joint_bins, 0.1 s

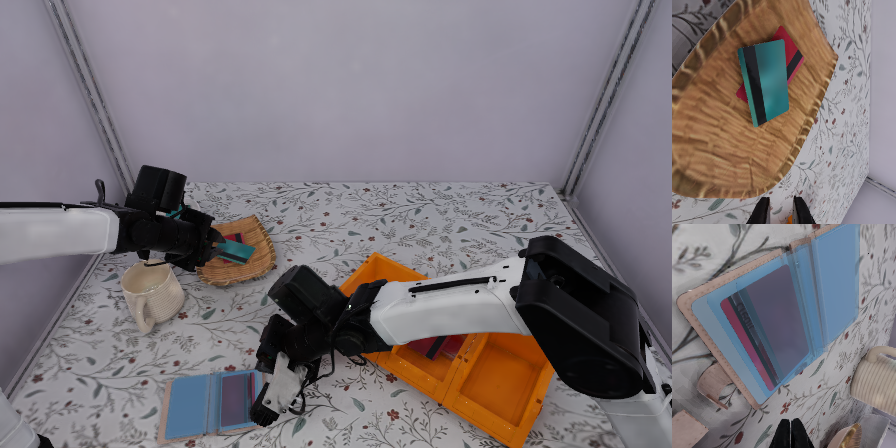R joints 66 128 89 -9 -12 -101, 205 136 53, 10 69 -72, 10 71 69, 0. L joints -17 97 60 -10 7 -83, 422 249 114, 62 -31 -72, 64 -34 69, 12. Camera -165 -3 668, 76 3 -65, 3 -100 -2

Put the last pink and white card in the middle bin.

128 128 128 128 128 128 0 128 121 122 125 134 135 35
